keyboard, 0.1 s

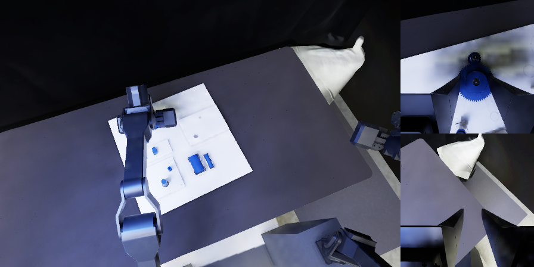R 487 611 240, 19 82 54, 94 0 -34, 28. L -176 768 371, -7 88 47, 99 0 16, 42. Camera 799, 0 92 39, 100 0 0

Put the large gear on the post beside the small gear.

L> r5
